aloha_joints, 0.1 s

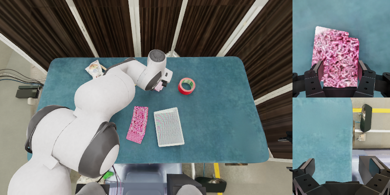R joints -17 -38 -28 -147 -19 111 12, 236 -527 304, -2 -1 -100, -100 -1 2, 85. L joints -19 44 -9 -93 12 141 30, 635 -66 33, 8 -2 -100, -94 33 -8, 52. Camera 239 -22 846, 35 1 -94, 2 -100 0
[-0.327, 0.775, -0.160, -1.624, 0.203, 2.462, 0.532, 0.61, -0.298, -0.665, -0.494, -2.574, -0.340, 1.941, 0.210, 1.00]

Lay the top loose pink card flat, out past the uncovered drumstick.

[-0.325, 0.763, -0.163, -1.631, 0.200, 2.459, 0.532, 0.35, -0.298, -0.665, -0.494, -2.574, -0.340, 1.941, 0.210, 1.00]
